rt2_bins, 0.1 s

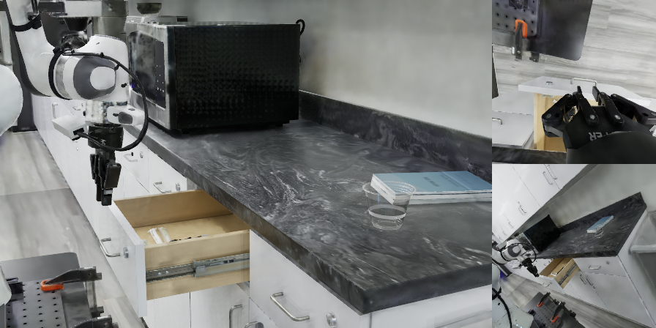R 273 309 -7, -9 -2 -100, -17 99 -1, 32. Camera 101 -1004 399, 35 90 -25, 93 -36 0

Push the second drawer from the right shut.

0 124 129 118 127 129 124 233
